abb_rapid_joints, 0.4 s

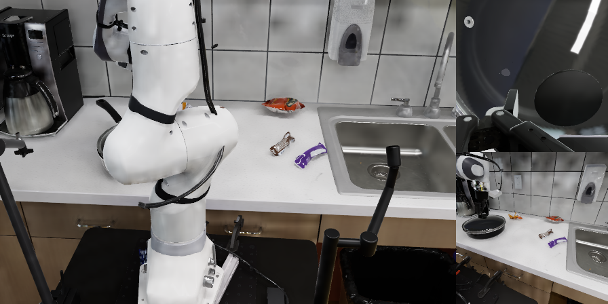R joints 35 5 -16 -138 17 141 -109, 453 182 306, -6 15 -99, -93 -37 0, 87. Camera -715 -143 950, 85 5 -52, 7 -100 1
MoveAbsJ [34.9,4.9,-15.9,-138.4,17.1,141.3,-108.5], vmax, fine, tool0;
g_MoveTo 87.1;

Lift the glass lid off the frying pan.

MoveAbsJ [34.8,4.4,-15.9,-138.6,17.0,141.0,-108.4], vmax, fine, tool0;
g_MoveTo 87.4;
